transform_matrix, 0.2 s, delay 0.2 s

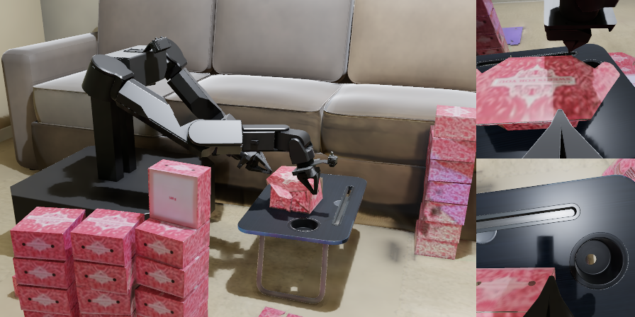R 670 -81 334, 34 -3 -94, -10 -99 -1, 0. L 500 -29 363, 88 -14 -45, -15 -99 1, 0. Camera 992 -1665 1029, -32 88 -34, 94 34 0
right matrix: 0.934 -0.103 0.341 0.670 -0.100 -0.995 -0.028 -0.081 0.342 -0.008 -0.940 0.334; gripper: 0.000
left matrix: 0.443 -0.150 0.884 0.500 -0.055 -0.989 -0.140 -0.029 0.895 0.013 -0.446 0.363; gripper: 0.000

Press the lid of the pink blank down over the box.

right matrix: 0.931 -0.092 0.355 0.672 -0.084 -0.996 -0.039 -0.081 0.357 0.006 -0.934 0.344; gripper: 0.016
left matrix: 0.481 -0.165 0.861 0.552 -0.068 -0.986 -0.151 0.006 0.874 0.015 -0.486 0.382
